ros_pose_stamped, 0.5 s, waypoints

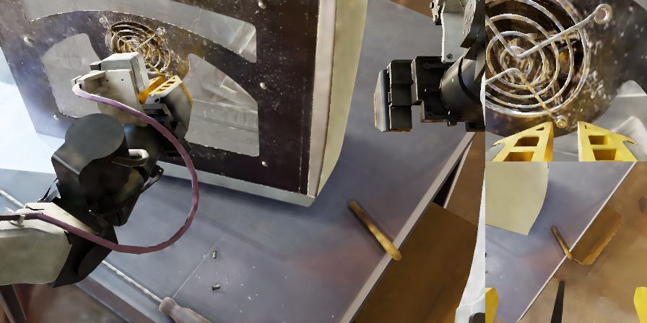R 275 -268 312, 46 2 -89, 3 -100 -1, 93. L 379 30 238, 96 -29 1, -27 -90 35, 13. Camera -189 -67 833, 61 1 -80, 1 -100 0
right_pose: {position: {x: 0.2750, y: -0.2679, z: 0.3116}, orientation: {x: -0.971, y: -0.013, z: -0.239, w: 0.008}}
right_gripper: {position: 0.0930}
left_pose: {position: {x: 0.3791, y: 0.0305, z: 0.2385}, orientation: {x: 0.703, y: 0.024, z: 0.674, w: 0.227}}
left_gripper: {position: 0.0131}

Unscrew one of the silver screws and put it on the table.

left_pose: {position: {x: 0.3805, y: 0.0324, z: 0.2385}, orientation: {x: 0.702, y: 0.026, z: 0.675, w: 0.226}}
left_gripper: {position: 0.0000}
